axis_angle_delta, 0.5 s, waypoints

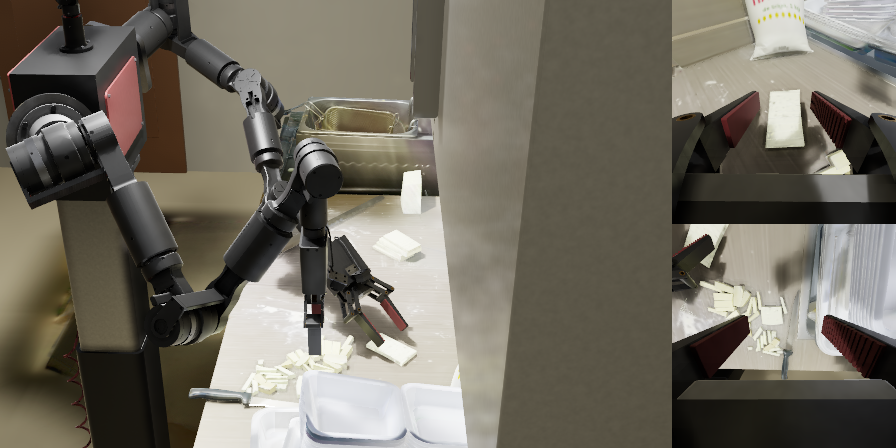R 441 -431 143, 1 2 -100, 1 -100 -2, 86. L 577 -267 42, 62 -51 -59, -64 -77 -1, 64. Camera 537 -1775 1111, -4 88 -48, 100 5 0

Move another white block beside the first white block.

right position: 0.0 0.0 0.0; rotation: 0.77 -0.47 0.42 0.1
left position: 9.1 16.1 1.0; rotation: 0.84 -0.10 -0.53 12.7; gripper: 6.5
